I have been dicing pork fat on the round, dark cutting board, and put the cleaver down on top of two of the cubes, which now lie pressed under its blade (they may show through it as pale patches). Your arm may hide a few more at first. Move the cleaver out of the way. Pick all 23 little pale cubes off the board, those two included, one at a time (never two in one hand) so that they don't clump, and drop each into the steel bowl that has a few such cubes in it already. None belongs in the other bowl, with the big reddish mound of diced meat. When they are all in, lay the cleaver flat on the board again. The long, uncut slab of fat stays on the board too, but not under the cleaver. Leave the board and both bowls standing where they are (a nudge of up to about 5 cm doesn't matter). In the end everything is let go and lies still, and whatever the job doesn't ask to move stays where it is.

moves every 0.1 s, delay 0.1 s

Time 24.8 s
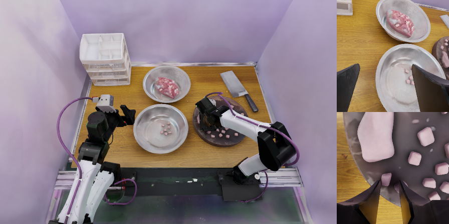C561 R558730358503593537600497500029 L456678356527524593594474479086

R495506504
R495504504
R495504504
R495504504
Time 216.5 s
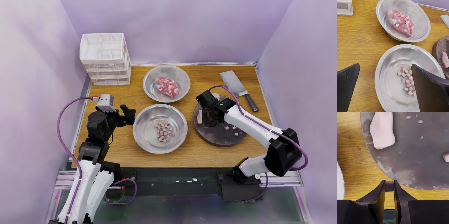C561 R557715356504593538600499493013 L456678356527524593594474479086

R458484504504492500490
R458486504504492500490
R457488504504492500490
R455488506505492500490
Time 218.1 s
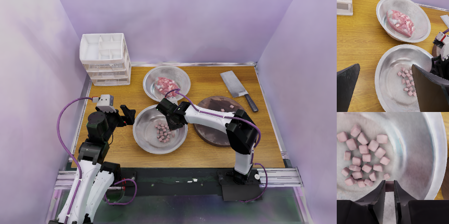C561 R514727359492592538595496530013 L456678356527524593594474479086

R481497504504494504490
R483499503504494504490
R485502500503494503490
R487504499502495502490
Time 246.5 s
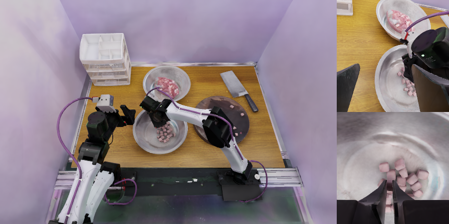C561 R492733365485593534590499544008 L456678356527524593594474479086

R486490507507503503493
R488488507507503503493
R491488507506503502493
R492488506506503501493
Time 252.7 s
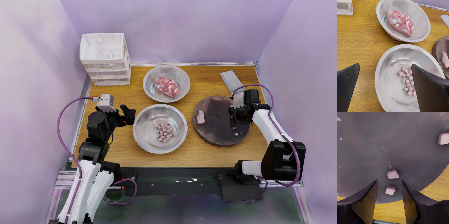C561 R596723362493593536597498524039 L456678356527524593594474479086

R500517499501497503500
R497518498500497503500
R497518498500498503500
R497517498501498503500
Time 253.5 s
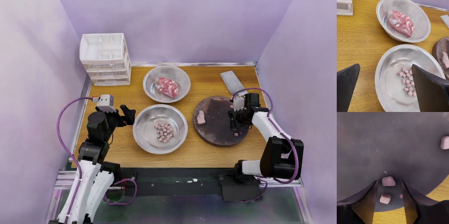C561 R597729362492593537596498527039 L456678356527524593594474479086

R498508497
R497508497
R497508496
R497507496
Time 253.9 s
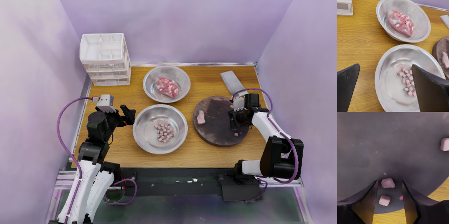C561 R597729363491592538596498527039 L456678356527524593594474479086

R498504498
hold
hold
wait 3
R499501500500500500462
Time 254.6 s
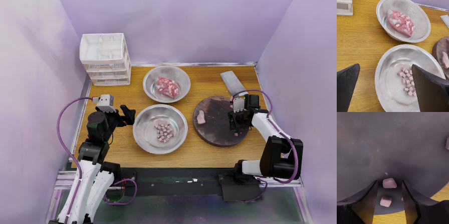C561 R597731362490592537596500527039 L456678356527524593594474479086

R499501500500500500462
R499501499500500500475
R499501499499500500487
R499501499499500500487
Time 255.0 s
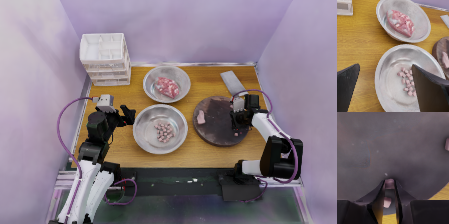C561 R597731362490592538596499527014 L456678356527524593594474479086

R499501499499500500487
R497493499
R495484498500499500490
R485472497
R475460497500498500490
R466454500
R466456500502500499490
R467465496501502499490
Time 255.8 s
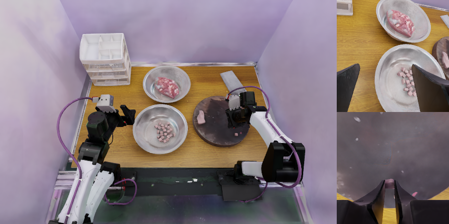C561 R588723362486592537594501533014 L456678356527524593594474479086

R467471494500503499490
R466472495501504499490
R464472498502505499490
R464473499503505498490
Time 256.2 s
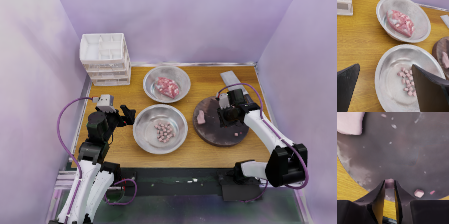C561 R575718359484592535593502538014 L456678356527524593594474479086

R464475500503505498490
R464480500502506498490
R464483501502506498490
R463484502503506498490
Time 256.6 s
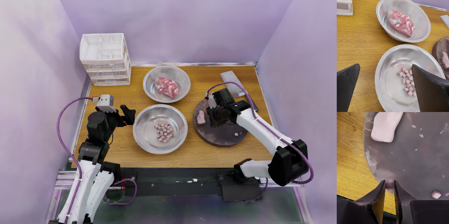C561 R563714358483592535592502540014 L456678356527524593594474479086

R462484502504505499490
R461484503504505499490
R461485504504505499490
R461487505505505499490
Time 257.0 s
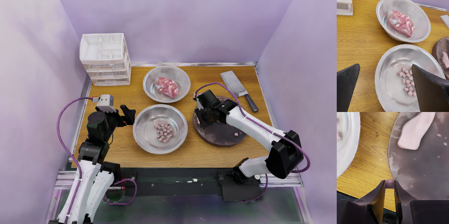C561 R548713356483593534591501542014 L456678356527524593594474479086

R461489504505505499490
R460491504505505500490
R458491506506505501490
R458493507506504501490
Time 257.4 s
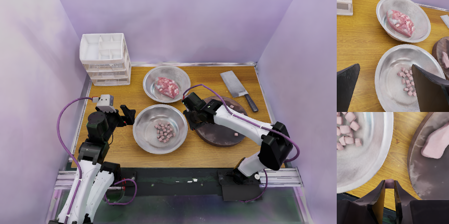C561 R537714354484593533590500544014 L456678356527524593594474479086

R456494508507504501490
R455495509507504502490
R454497509507504503490
R456501509507503503490
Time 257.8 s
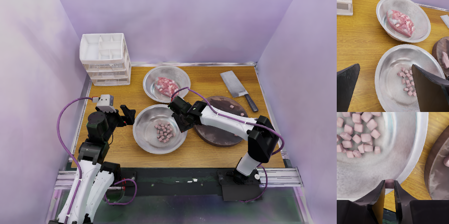C561 R523718352485593532589499545014 L456678356527524593594474479086

R456504509508503503490
R468498510508503503490
R471500510508503503490
R475499511508504504490
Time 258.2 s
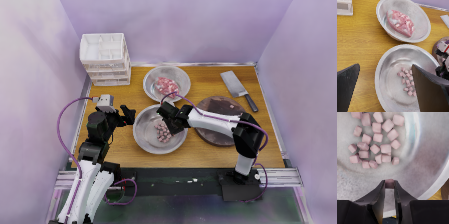C561 R513724351485593532588499547014 L456678356527524593594474479086

R474500512508504504490
R478497511507503504490
R481496511507503504490
R483494512507503504490
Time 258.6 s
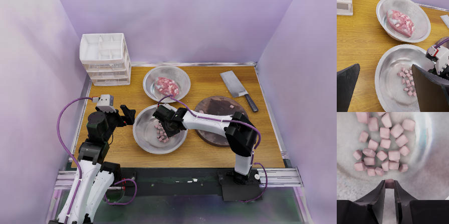C561 R509729351484593533588498547014 L456678356527524593594474479086

R484495512507503504490
R486498510507502503490
R487498510507502502490
R489498509506502502490
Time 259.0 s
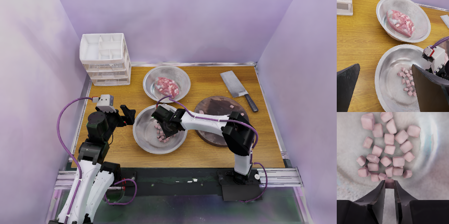C561 R506730352482592534588500547014 L456678356527524593594474479086

R491500508506502501490
R492500507506503501490
R494498507505503501490
R496497506505503500490
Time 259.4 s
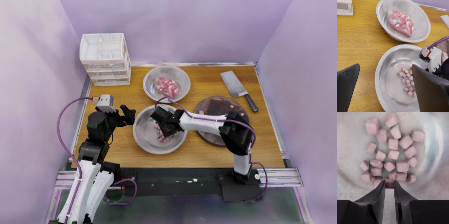C561 R504732352481592535588501547014 L456678356527524593594474479086

R498496506505503500490
R498496506505503499490
R498496505505503499490
R499496505504503499490
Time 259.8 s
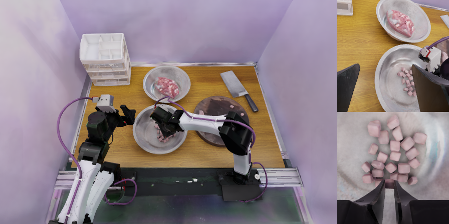C561 R503732353481592535588501547014 L456678356527524593594474479086

R499495505504502500490
R498495505503502500490
R498495504
R497495502
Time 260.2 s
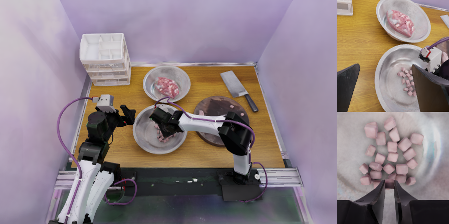C561 R504732353483591538589498545014 L456678356527524593594474479086

R497496501
R497496501
R497497501
R498498500
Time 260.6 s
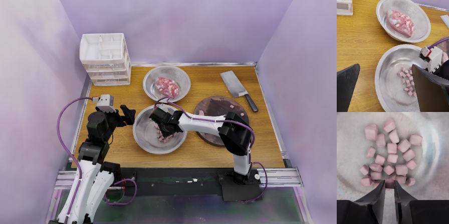C561 R503731354483590539589498545014 L456678356527524593594474479086

hold
hold
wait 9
R501501499499500500521
R501500499499500500521
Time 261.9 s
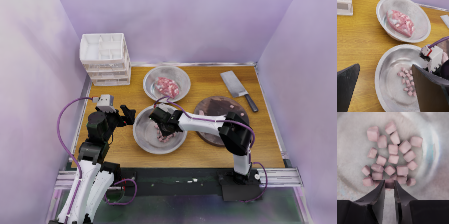C561 R503731354482590540589498545014 L456678356527524593594474479086

R501500500500500500519
hold
hold
hold
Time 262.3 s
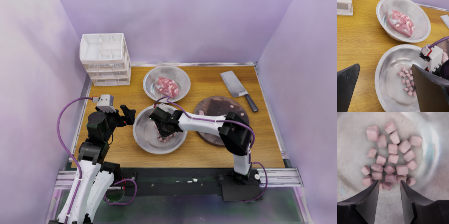C561 R503731354482590539589498545034 L456678356527524593594474479086

hold
R506489500499501500500
R512478500499503500500
R522466500499505500500
R529453500500507502500
R534448503501508504500
R540452505501509504500
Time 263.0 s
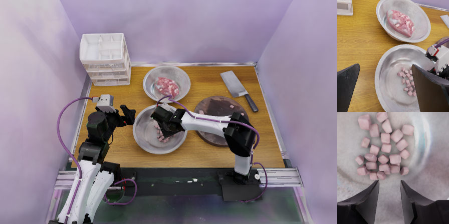C561 R508725352485591538590497543034 L456678356527524593594474479086

R545465503500509501500
R550478499498508499500
R554490495497507497500
R555493495497507497500
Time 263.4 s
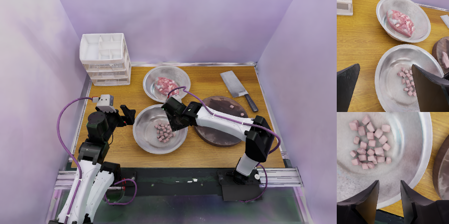C561 R519712354484590541594500535034 L456678356527524593594474479086

R554494496498507498500
R553494496498506498500
R553498496498506498500
R553500496498505498500
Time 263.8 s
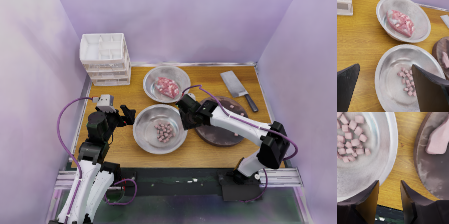C561 R534710354488590541596500527034 L456678356527524593594474479086

R553504495498504498500
R552505495498504498500
R551507495498503498500
R550508495498503498500
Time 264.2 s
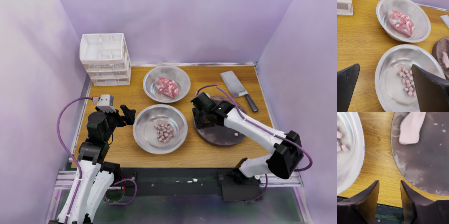C561 R549709354492591541598500519034 L456678356527524593594474479086

R549510495498503498500
R548512494497503498500
R547513494497502498500
R546515494497502498500
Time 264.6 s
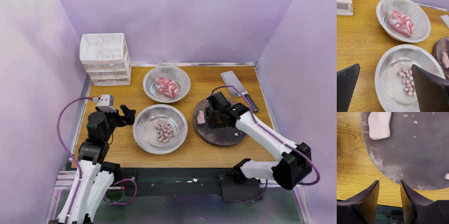C561 R564711354495591541599500511034 L456678356527524593594474479086

R545516494498502498500
R544517495498501499500
R543517496499501500500
R541518499500501500500
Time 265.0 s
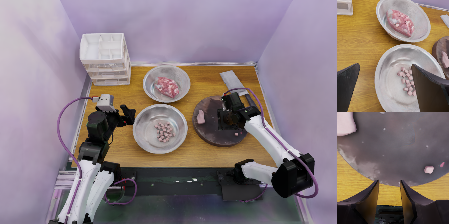C561 R579715352500592538600499503034 L456678356527524593594474479086

R539519500501500500500
R536520501502499500500
R524516502502497500500
R519516503503495500500
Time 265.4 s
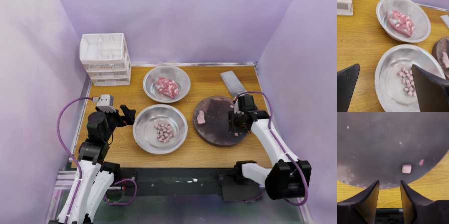C561 R592720351503593536600499496034 L456678356527524593594474479086

R515515504503494501500
R516518503503495501500
R515517503502497500500
R507517503502496500500
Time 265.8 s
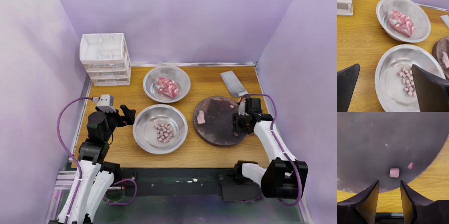C561 R598724351502593537600499497034 L456678356527524593594474479086

R503516503502496500500
R501516502502497501500
R502515502502498501500
R501515502
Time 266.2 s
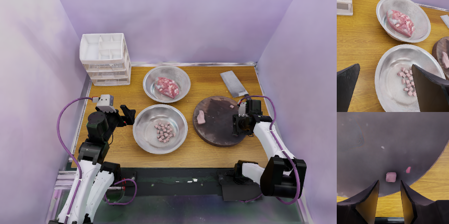C561 R599727351501593537600499499034 L456678356527524593594474479086

R501515502
R501513501
R501510501
R501507501
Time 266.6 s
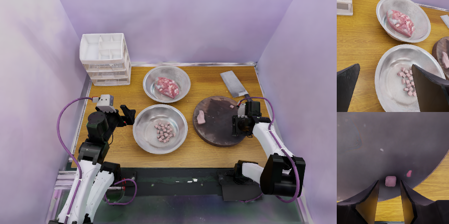C561 R599730351501593538600499499034 L456678356527524593594474479086

R501506501
R501507500
R501506499
R500504499
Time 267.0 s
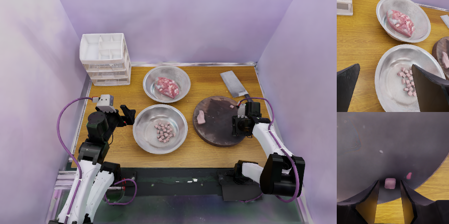C561 R599731352501592538600499500034 L456678356527524593594474479086

R500501500
hold
hold
hold
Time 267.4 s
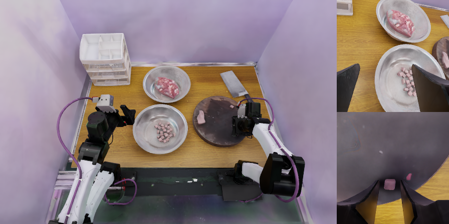C561 R599731352500592539600499501034 L456678356527524593594474479086

R500501499500500500467
R500501499500500500467
R499501498499500500479
R498501498499500500491
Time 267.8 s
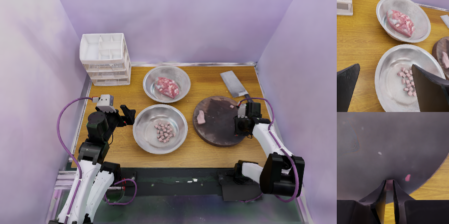C561 R599731352501592540600499501010 L456678356527524593594474479086

R498501498499500500491
R498501497499500500491
R496493498499498500491
R495485497499497500491
R484472498499496501492
R474460499500494501492
R466455505502494500492
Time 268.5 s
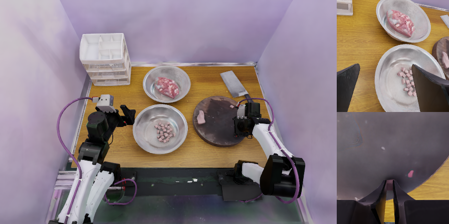C561 R597729351499593537600500504009 L456678356527524593594474479086

R464457505503496500492
R464465502501499499492
R465470500500500499492
R465472503501501498492
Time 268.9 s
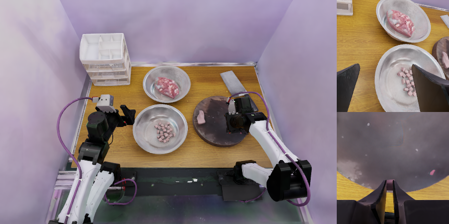C561 R583720352493592538599501516009 L456678356527524593594474479086

R465475504502502498492
R464477505502502498492
R463478506503502498492
R462479508503502499492
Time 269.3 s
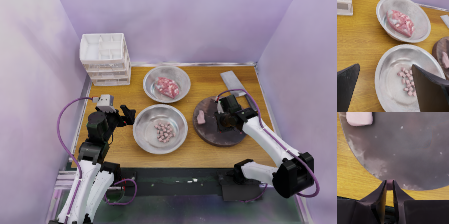C561 R570716351491593536598501522009 L456678356527524593594474479086

R462480509504502499492
R461482509504502499492
R460482509505502499492
R459483510505502499492
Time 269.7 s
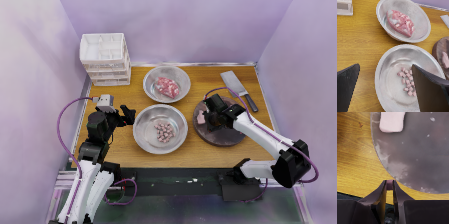C561 R559714351489593535596501526009 L456678356527524593594474479086

R458484510505502500492
R458486511505501500492
R457487510506501500492
R456489511506500500492
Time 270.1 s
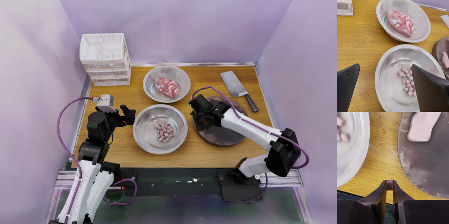C561 R543714351489593534595500531009 L456678356527524593594474479086

R455489511507500501492
R454491513507500502492
R452491514507500502492
R451493514507499503492
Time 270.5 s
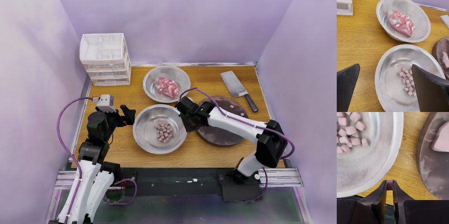C561 R531715351488594533593499536009 L456678356527524593594474479086

R450494514508499503492
R451497513508499503492
R450499513508499503492
R450502514508498504492
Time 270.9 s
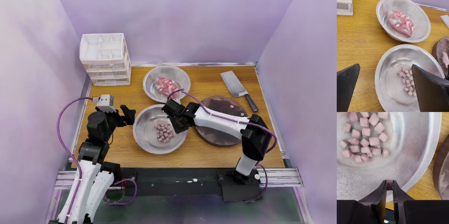C561 R518719351487593533591498541009 L456678356527524593594474479086

R452504513507498504492
R465498513507500504492
R467498513507500504492
R469497512507500505492
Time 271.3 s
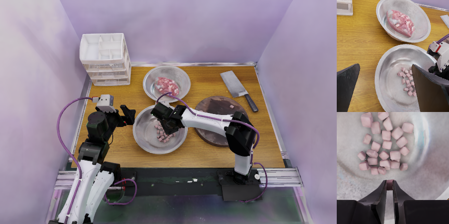C561 R507725352486593533589498545009 L456678356527524593594474479086

R467499512507500505492
R473497511507500504492
R477497511507500504492
R479494511507500504492
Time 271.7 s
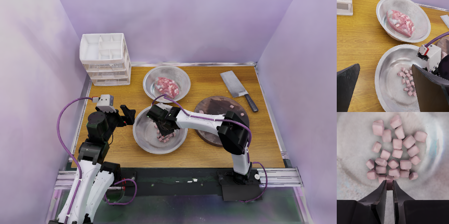C561 R502729352485593533588498547009 L456678356527524593594474479086

R479494511507500504492
R480495510507500503492
R481495510506500503492
R481493511507500503492
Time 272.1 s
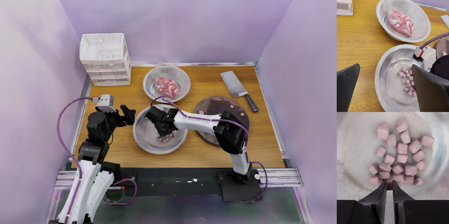C561 R500732352484593533588499548009 L456678356527524593594474479086

R481492511507500504492
R481492511507500504492
R483491510507500503492
R485489510506500503492
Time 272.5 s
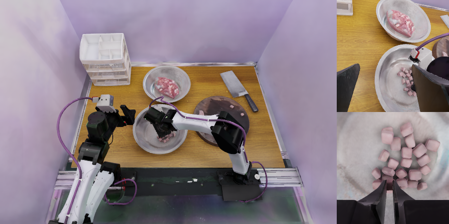C561 R498734352483593533588499548009 L456678356527524593594474479086

R487488510506501503492
R487486510506501503492
R487486510506501503492
R487486510506501503492
